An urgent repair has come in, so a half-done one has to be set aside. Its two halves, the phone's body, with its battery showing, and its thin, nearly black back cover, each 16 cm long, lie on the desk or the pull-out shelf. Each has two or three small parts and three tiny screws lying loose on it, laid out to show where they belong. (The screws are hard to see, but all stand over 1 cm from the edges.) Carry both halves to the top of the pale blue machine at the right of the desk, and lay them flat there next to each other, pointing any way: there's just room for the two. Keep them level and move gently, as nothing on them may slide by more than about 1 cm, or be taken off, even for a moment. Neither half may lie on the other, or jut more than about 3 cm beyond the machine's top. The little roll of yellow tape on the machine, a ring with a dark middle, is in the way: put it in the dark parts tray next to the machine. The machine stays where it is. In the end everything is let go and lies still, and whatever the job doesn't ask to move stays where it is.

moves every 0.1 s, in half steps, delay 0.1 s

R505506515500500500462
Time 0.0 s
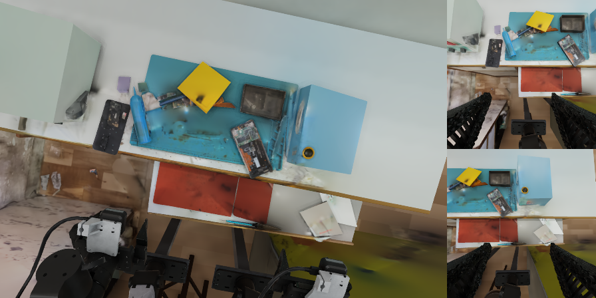C597 R544635177511587548598499481094 L447638196509590544598499481094

R509512531502500500462
R519526564502500500480
R528534595506502499500
R535536624510502498500
R540532639516504497500
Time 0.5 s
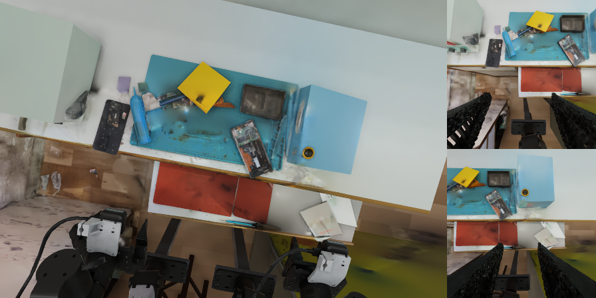C597 R547641188509588546598500482056 L447638196509590544598499481094

R545530647517504495500
R545526649519504495500
R546522651521504494500
R545520649521506492500
R538534629519506493500
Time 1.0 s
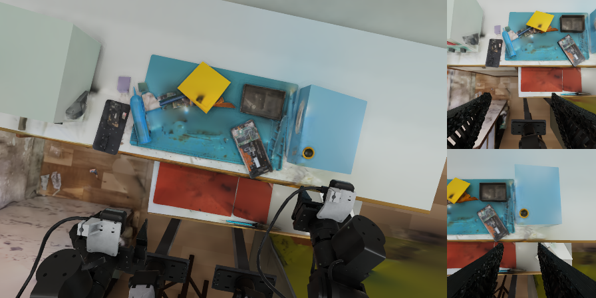C597 R554654213508587548598501481056 L447638196509590544598499481094

R533550610515504495500
R526552583513504496500
R521554567512504496500
R514546548510504496500
R510540537508504497500
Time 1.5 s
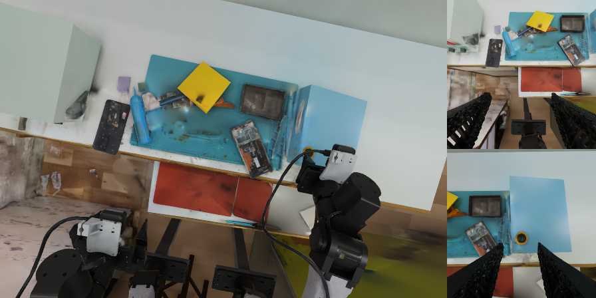C597 R559666227510585551598501480056 L447638196509590544598499481094

R507524529508504497500
R506512523506502497500
R503506520
R503506516
R502508514
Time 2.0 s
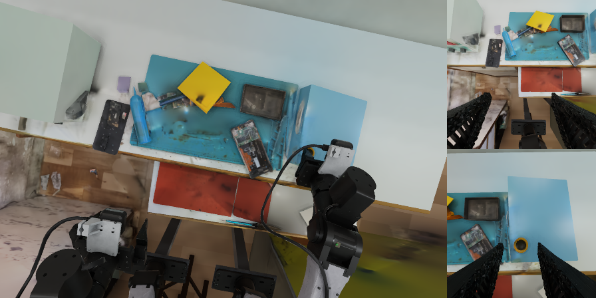C597 R559668228510584553598501480056 L447638196509590544598499481094

R502508514
R502506512
R501502508
R503498504
R502496502
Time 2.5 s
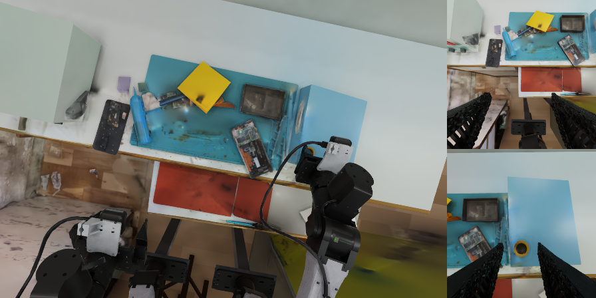C597 R559669230511584553598500480056 L447638196509590544598499481094

R502496500
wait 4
R500502498
R499508494
R499514492
R498518488
R500514488
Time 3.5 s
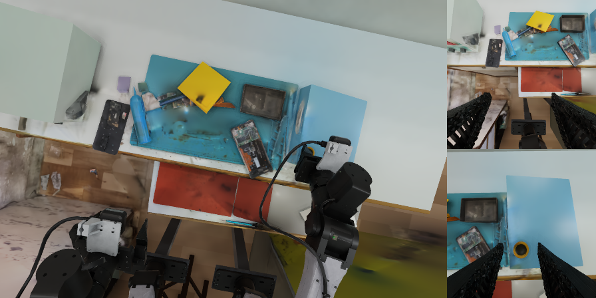C597 R559672230511585552598500479056 L447638196509590544598499481094

R500506490
R500502490
R500496490
R500494490506500499500
R501490492508500499500
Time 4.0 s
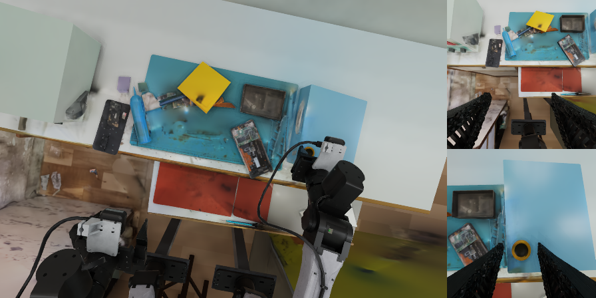C597 R559678228510586550598500479056 L447638196509590544598499481094

R501490494508500499500
R501488494508500499500
R499486496508500499500
R500500500500500500500
hold
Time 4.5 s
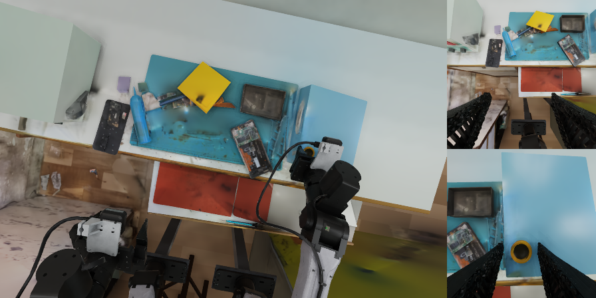C597 R559680228511585551598500479056 L447638196509590544598499481094

hold
hold
R502498500500500500495
R502498500500500500495
R502498500500500500492
R502498500500500500492
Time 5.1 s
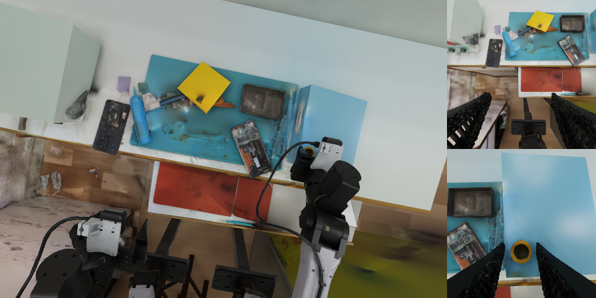C597 R559680228511585551598500479049 L447638196509590544598499481094

R500498500500500500492
R500498500500500500492
R500498500500500500492
R500498500500500500492
R500500498500500500492
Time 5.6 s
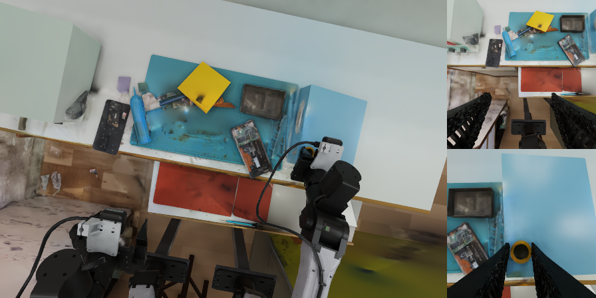C597 R559680228511585551598500479035 L447638196509590544598499481094

R500500498500500500492
R500502498500500500492
R500502498500500500495
R500466500504500499495
R500430502508500497506
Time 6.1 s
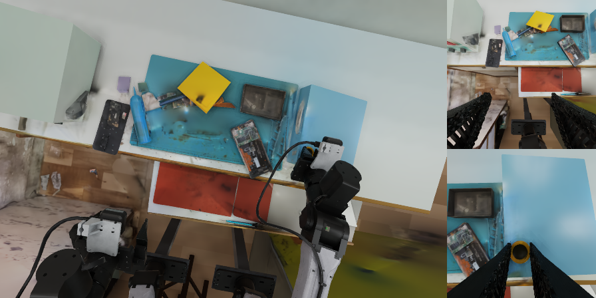C597 R559679229511585551598500479031 L447638196509590544598499481094

R497422509506500497500
R491430510502500500500
R477458518498498500500
R460486527494498503500
R436516551494494503500
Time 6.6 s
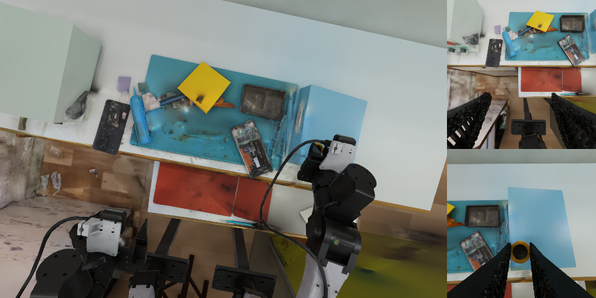C597 R559665233513581557598499479031 L447638196509590544598499481094

R421530572496494503500
R415530587500494502500
R415522597502496502500
R419518599506498499500
R423520596506500499500
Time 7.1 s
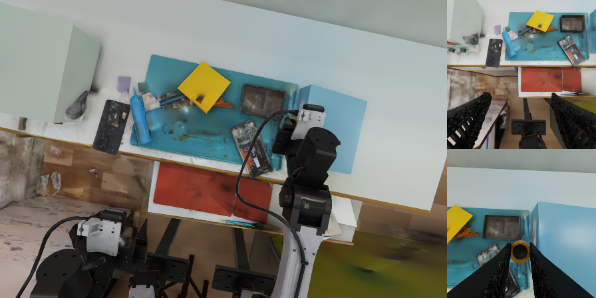C597 R541669253508580559599500487031 L447638196509590544598499481094

R434540578504500499500
R446558566
R466590540
R481604530498502500500
R493596517
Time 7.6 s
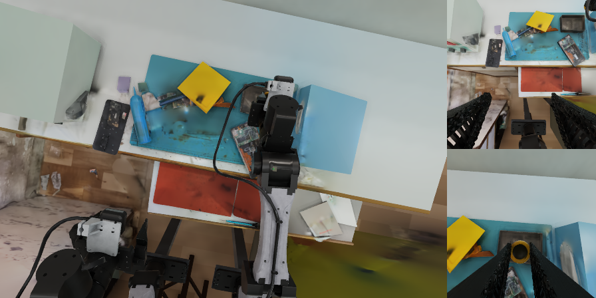C597 R530679265507580559599500489031 L447638196509590544598499481094

R497586517
R497566517
R497550517506502499500
R496536515506502499500
R496534511
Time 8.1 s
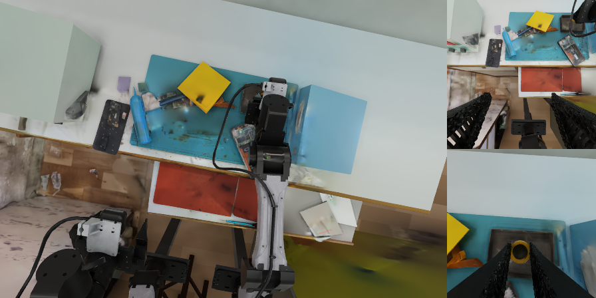C597 R530692266507581559599500488031 L447638196509590544598499481094

R495536507
R495538505
R494534503
R496530503
R494528501
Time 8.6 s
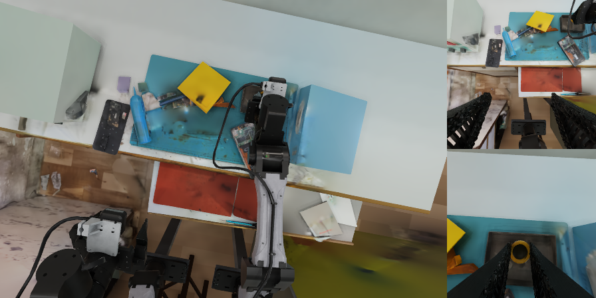C597 R530694266507580560599500488031 L447638196509590544598499481094

R494526501
R494526501
R494526499
R496524499
R498516498
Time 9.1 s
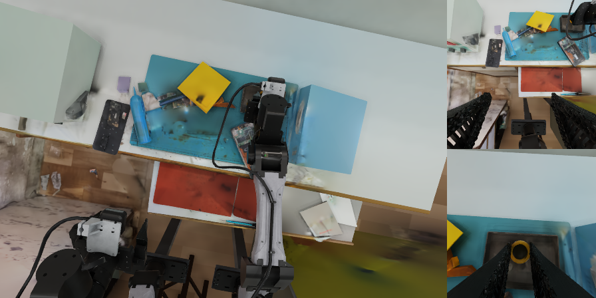C597 R529696266507580559599500488031 L447638196509590544598499481094

R500504502
R500496502
R500496502
hold
hold
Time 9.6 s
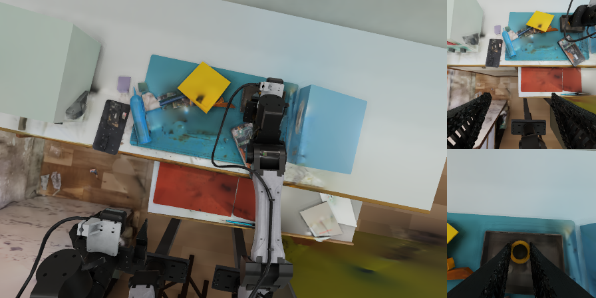C597 R529697266508580560599500488031 L447638196509590544598499481094

hold
R501458504504500499540
R502418510510500498540
R501394506510498498540
R500378500508498499524
R495398468504492499514
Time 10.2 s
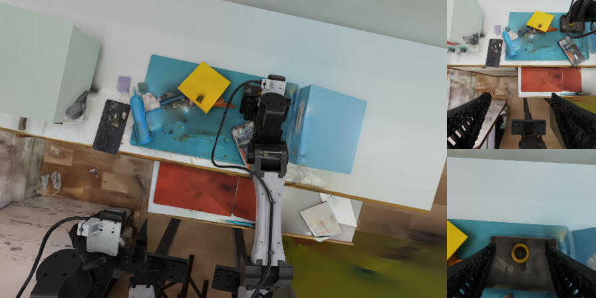C597 R529690269508578563599500487091 L447638196509590544598499481094

R492416439500488498500
R485422397501478496500
R477404378510468496500
R473388375520456497500
R469376388532450497500
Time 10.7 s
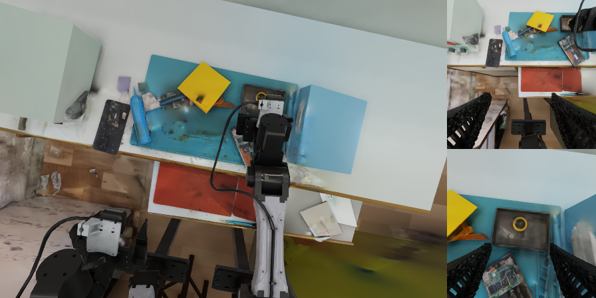C597 R526686248504582557600497497093 L447638196509590544598499481094

R474392407536446498500
R480418416534444498500
R485458438529446501500
R483490448525448502500
R481520469523456502500
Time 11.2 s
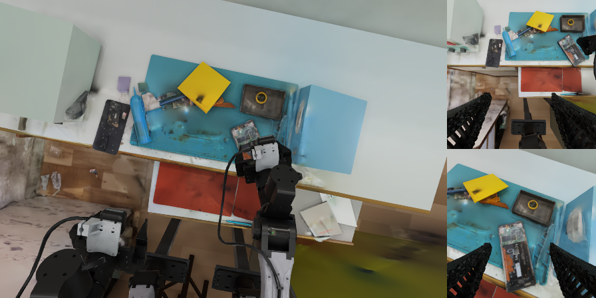C597 R524681230486576563597497524093 L447638196509590544598499481094

R481536481521464503500
R485518496523472502500
R491502510523478502500
R496486515519484503500
R498484511514488502500
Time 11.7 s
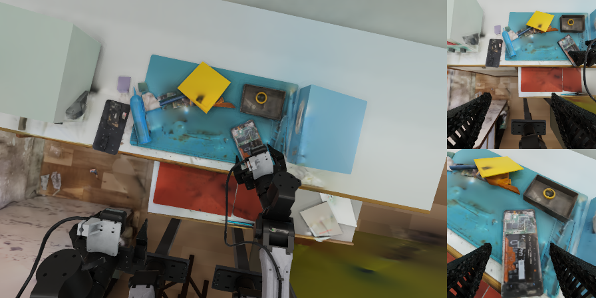C597 R522691226478573564593497536093 L447638196509590544598499481094

R497486505509490503500
R496488501507492503500
R496490499505492503500
R496490499505492503500
R497492496503494504500
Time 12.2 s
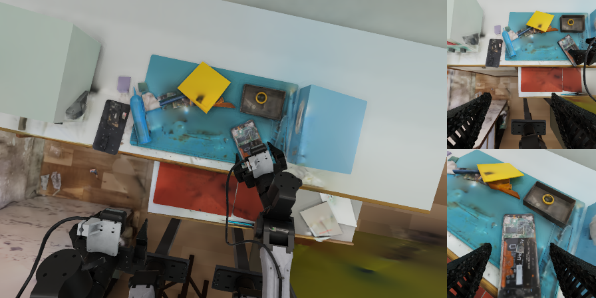C597 R521690228476571566592495538093 L447638196509590544598499481094

R499494496
R500496498
R498496498
R500494500
R500496500
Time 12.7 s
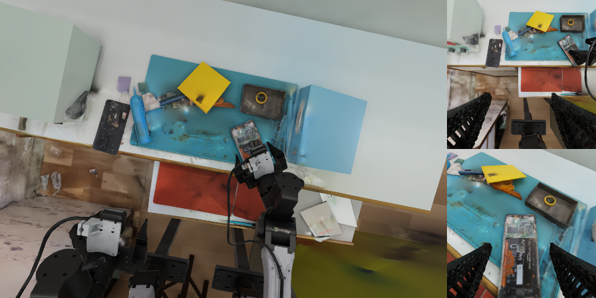C597 R521689227474570566591496540093 L447638196509590544598499481094

R502496500
R502496500
R500496500
R500496500
R502496500
R500496500
R500496500
R502496500
R502496500
hold
R500496500
R500496500
hold
R501512508496498501500
R503528518492496501500
R503548516486496502500
R500568510482496503500
R498570498480498503500
R495556493484498503500
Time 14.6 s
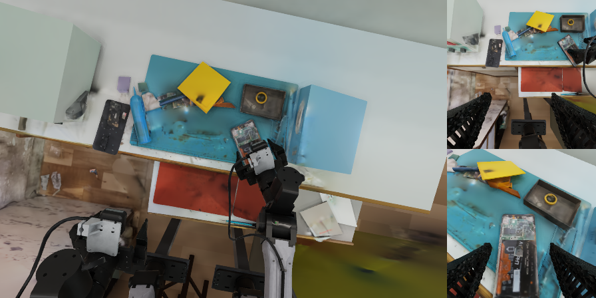C597 R522693229473572564591497541093 L447638196509590544598499481094

R495538495488498504500
R495534495490498504500
R495534495490498502500
R495534495490498502500
R495534495490498504500
R495534495490498504500
R495530495490498502500
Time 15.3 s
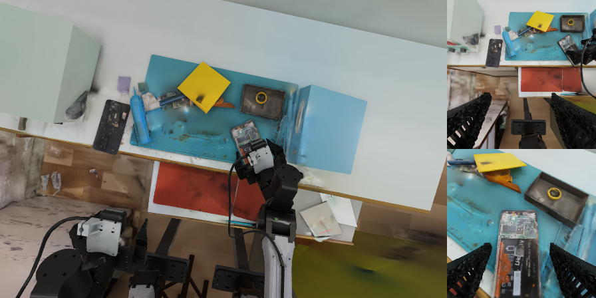C597 R522696228473574562591499541093 L447638196509590544598499481094

R495520497494498501500
R498506498
hold
hold
hold
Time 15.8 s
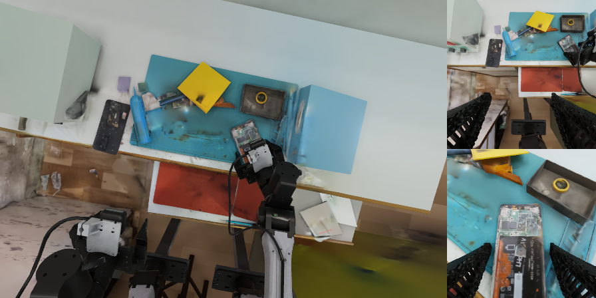C597 R521699228472575560591501541093 L447638196509590544598499481094

hold
hold
R498498502500500500494
R498496502500500500494
R499496504500500500488
R501498504502500500488
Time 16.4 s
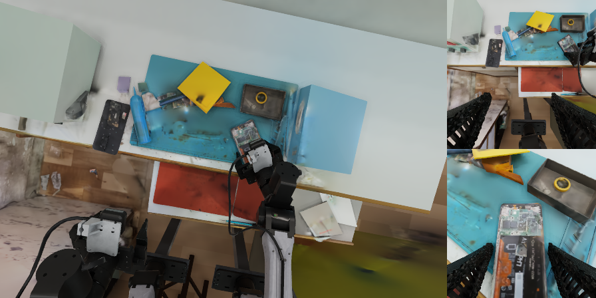C597 R521699228472575560591501541084 L447638196509590544598499481094

R500500502500500500488
R500502500500500500488
R500502500500500500488
R500502500500500500494
R501468506506500499494
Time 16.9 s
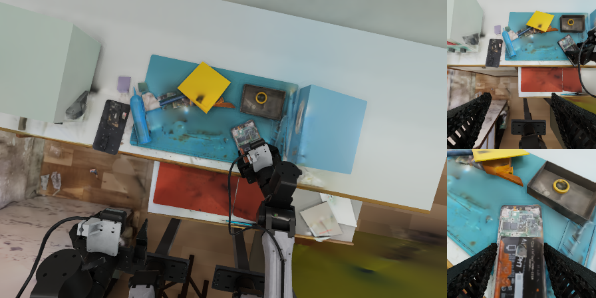C597 R521699228472575560591501542075 L447638196509590544598499481094

R502434512510500498494
R502400510510500498504
R502366510512500498500
R501332506514500498500
R502310498514500498500
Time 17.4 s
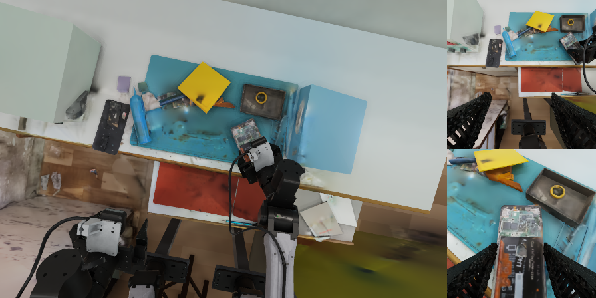C597 R521690230471576558591502542075 L447638196509590544598499481094

R509328494512502498500
R519360491504504499500
R536400486500510500500
R553422487498514500500
R578444495500522500500
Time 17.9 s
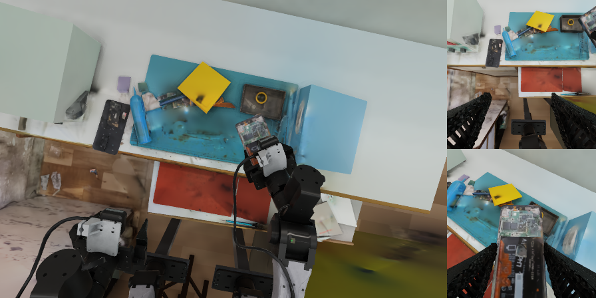C597 R524667232473574561592501540075 L447638196509590544598499481094

R596454504502526500500
R622470516502534498500
R641484521502540498500
R654490525502546498500
R658488524502548498500
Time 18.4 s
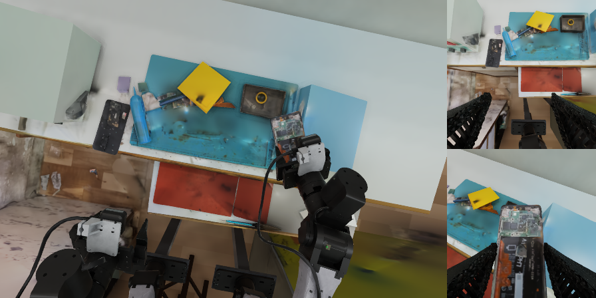C597 R548663235485575564598501521075 L447638196509590544598499481094

R657482526504548497500
R653480527506548497500
R639488521504544497500
R627498517504540497500
R603514509502532498500
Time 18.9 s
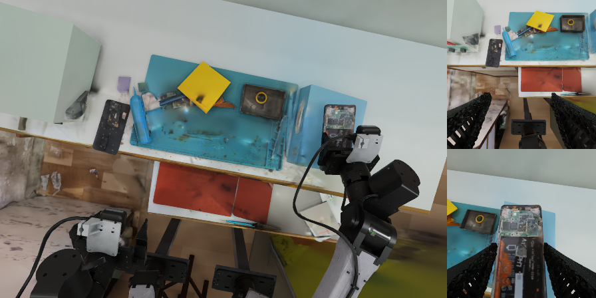C597 R576665241503575566600501495075 L447638196509590544598499481094

R584522506502526498500
R561522504502520498500
R550514508505514495500
R538492510509512492500
R532478511511510490500
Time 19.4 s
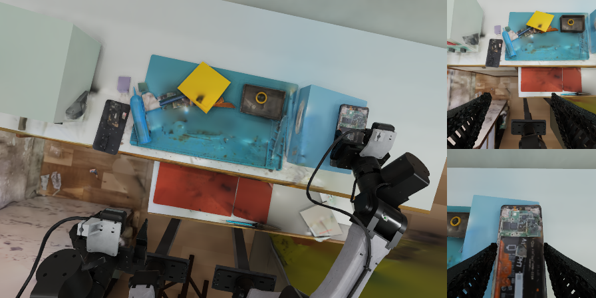C597 R584674240505579561599504487075 L447638196509590544598499481094

R528474511511510490500
R528474509511508492500
R526476510511508492500
R526474510511508492500
R524478508509508492500
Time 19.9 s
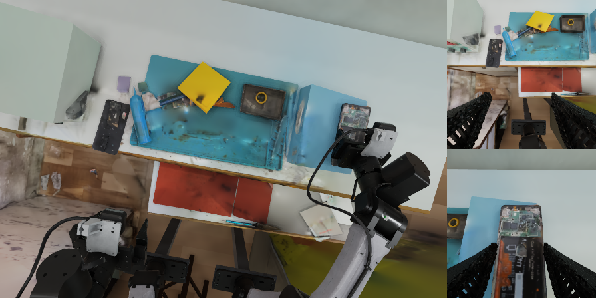C597 R585674241507578562599503486075 L447638196509590544598499481094

R519482505507506495500
R511486502505504495500
R504488501
R498492498
R495494497
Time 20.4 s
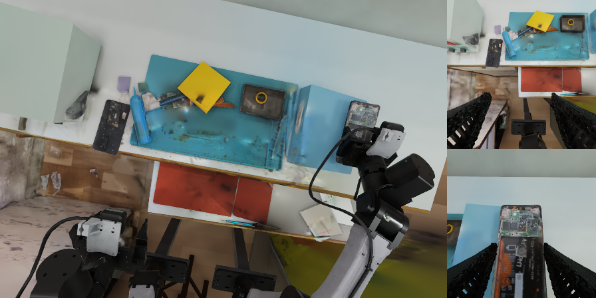C597 R589672242512575565598500482075 L447638196509590544598499481094

R495496497
R495496497
R495496497
R495494497
R495492497
R496488499
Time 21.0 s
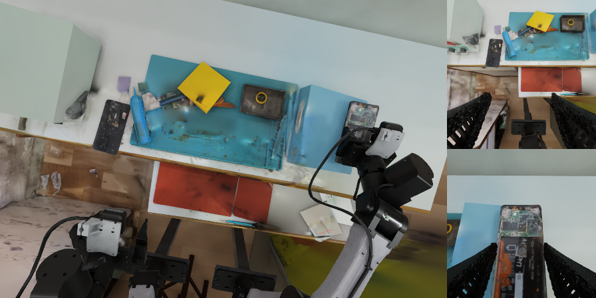C597 R589673242511576564598501482075 L447638196509590544598499481094

R496488499
R498488498
R498488498
R498488498
R498490500
R498494500
hold
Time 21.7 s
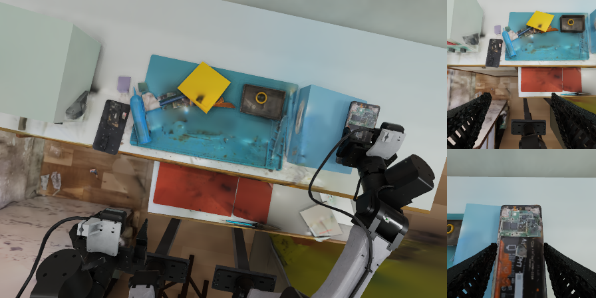C597 R588671241512575565598500482075 L447638196509590544598499481094

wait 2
R498508500
R498514500
R498520500
R500520502
R503514506
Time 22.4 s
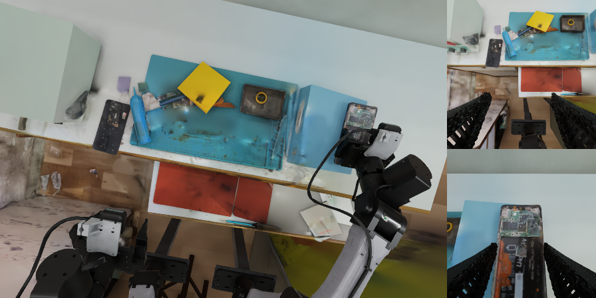C597 R588674240511577563598501482075 L447638196509590544598499481094

R503508508
R503508508
R503510508
R503512506
R503510508
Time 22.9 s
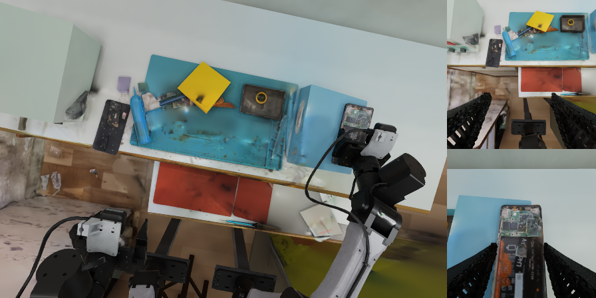C597 R588678240511577563598501482075 L447638196509590544598499481094

R503506508
R503508508
R503510506
R503512506
R503514506
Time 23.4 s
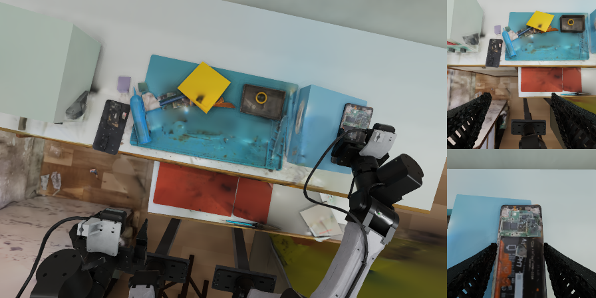C597 R588678240511576564598500482075 L447638196509590544598499481094

R501518506
R500500500
hold
hold
hold
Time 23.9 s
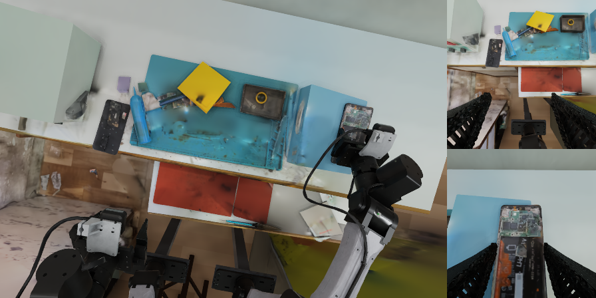C597 R588678240512576565598500482075 L447638196509590544598499481094

R499504504
R497506509
R497508509
R501512506
R503514506
R503516506
R501520506
R501522506
R503524506
R503528506
R500500500
hold
